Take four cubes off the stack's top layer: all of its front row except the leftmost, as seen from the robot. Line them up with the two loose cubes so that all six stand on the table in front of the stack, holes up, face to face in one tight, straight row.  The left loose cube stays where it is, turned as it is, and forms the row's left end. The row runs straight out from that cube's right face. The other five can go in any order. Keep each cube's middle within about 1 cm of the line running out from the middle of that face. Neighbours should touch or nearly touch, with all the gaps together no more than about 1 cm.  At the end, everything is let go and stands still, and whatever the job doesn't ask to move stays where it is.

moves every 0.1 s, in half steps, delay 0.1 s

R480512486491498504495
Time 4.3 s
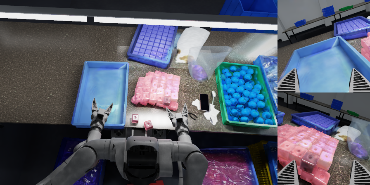C562 R570774368501541591595471512119e546730208 L440769374502537593594530486119e386706234

R458524473484494507495
R447530464479492508487
R446534461477492507490
R446532461477492507500
R444532462477492507492
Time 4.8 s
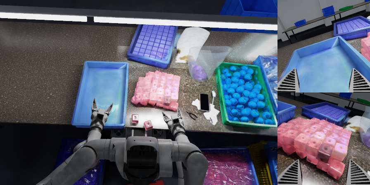C562 R558782360492557582596481522103e546729207 L440769374502537593594530486119e386706234

R444530465479492508491e484516511
R446528466479492508495e444512520
R449528468479494511491
R448526469479496511491
R448526469480494509500
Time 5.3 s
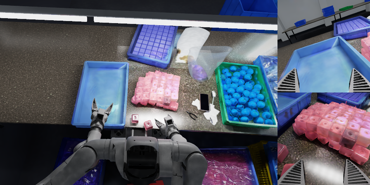C562 R545790350482570569595493532087e542733210 L440769374502537593594530486119e386706234

R449524472482492508491
R456522476484494507491e490544536
R463518485487494506500e461522530
R469516486490496506500
R473510491492498505500
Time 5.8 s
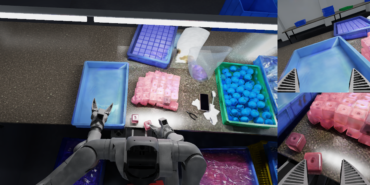C562 R533796343474578556593504537075e541742217 L440769374502537593594530486119e386706234

R480510490492498502496e451488513
R484508493493498503500e438478510
R485506494495500504500
R493508491
R493508491496500500500e467482504
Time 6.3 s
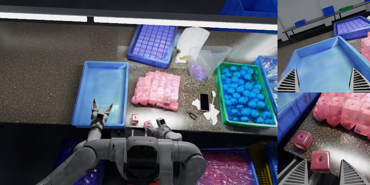C562 R529798341472580552592508538072e532740220 L440769374502537593594530486119e386706234

R489508491e464482506
R490506494496498502500
R491506492
R499504497497500501500
Re487498506
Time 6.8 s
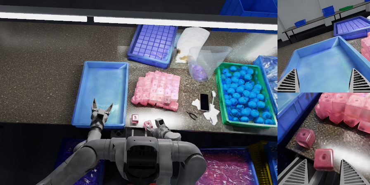C562 R526800339469582549591511539072e528738221 L440769374502537593594530486119e386706234

hold
R504502500
R504504498
R504504498
hold
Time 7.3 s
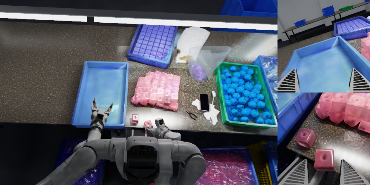C562 R527800339469582549592511539072e527737221 L440769374502537593594530486119e386706234

hold
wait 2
R495512501512502496500
R491524504523506493500
R489536498524506491500e544384407
R489542498523508493500e529398431
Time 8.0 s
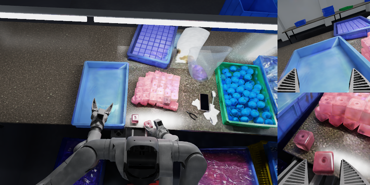C562 R525803342473577558592503538072e532731214 L440769374502537593594530486119e386706234

R485552510514506497500e514468476
R483554518
R489528526
R494516526
R493518524e510542518
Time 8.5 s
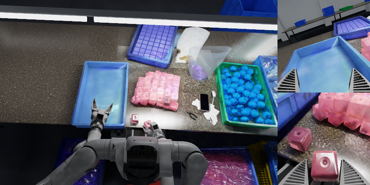C562 R523812345476574563593499536072e534726210 L440769374502537593594530486119e386706234

R494512518499500502481e518536513
R501502510500500500481
R500496504500500500473
R500494504500500500480
R498484508502492501481
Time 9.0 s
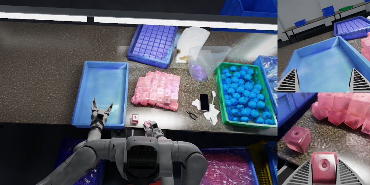C562 R522814347476574562593501536053e538734213 L440769374502537593594530486119e386706234

R493472512503482499481e543546514
R499478513502472497481e567572528
R501484514501464498490
R502486515503462499490
R496484519503460499490
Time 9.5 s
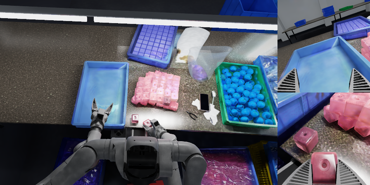C562 R521811348462574555583501555053e549745218 L440769374502537593594530486119e386706234

R491484515503460499490
R494486515503460499490e584560573
R495488513503462499490
R495488516504462498490
R497492512503476499490e561524555
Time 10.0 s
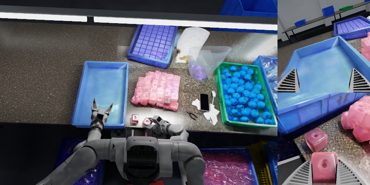C562 R518808350444574538557501582053e568759234 L440769374502537593594530486119e386706234

R501496510503492499490e537508524
R504500505
hold
hold
hold
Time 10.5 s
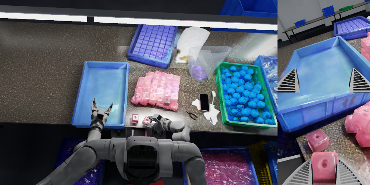C562 R519808351443573537554500584053e576762241 L440769374502537593594530486119e386706234

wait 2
R493504508500484500490
R487506513498468499490
R492508525502460497490e580518604
R494506529504460498490e585506607
R501508529505460496490
R497508524502460497490
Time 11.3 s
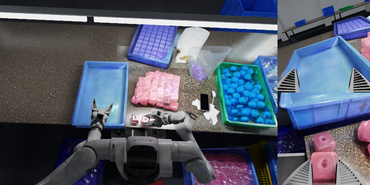C562 R515810354434573518528502596053e588764258 L440769374502537593594530486119e386706234

R494506522501460498490e557486604
R496504523504460498490e565474606
R492510530505474496490
R480512534505488496490
R478512522e512490535
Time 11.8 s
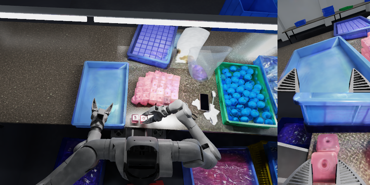C562 R511812357433574497498502600053e599762280 L440769374502537593594530486119e386706234

R486512515e524484519
R500512507
R501510503
R498504499500500500519e525482508
R498502499500500500519e532476512
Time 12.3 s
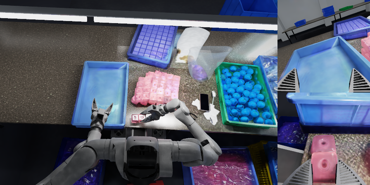C562 R508814359433574498498501600054e601760285 L440769374502537593594530486119e386706234

R507466504501500498516
R503428502
R501446503e523478521
R499484502e519484511
R503502502
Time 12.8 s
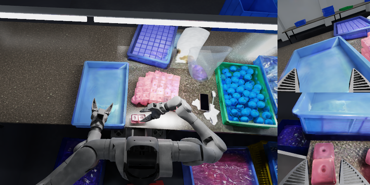C562 R508805359432574498498501600070e607755289 L440769374502537593594530486119e386706234

hold
hold
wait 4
R522482511499504486500
R544462524499506474500
R561448546502508466500
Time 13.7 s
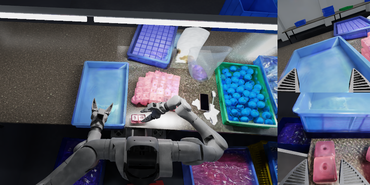C562 R511803359439579497499503600070e609751296 L440769374502537593594530486119e386706234

R566448553503508464500e526424613
R567450559504508465500e526414609
R572450566506508466500
R549460555506506478500
R549470555507506484495
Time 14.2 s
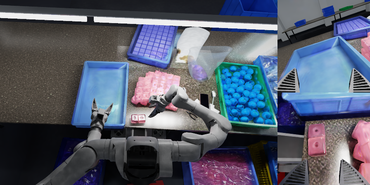C562 R525795366461592497505505600070e613737316 L440769374502537593594530486119e386706234

R562484549502506480495e516436540
R567484552503506479500e517426542
R567476563506508478495
R567482559503508479495
R564486557504506481500
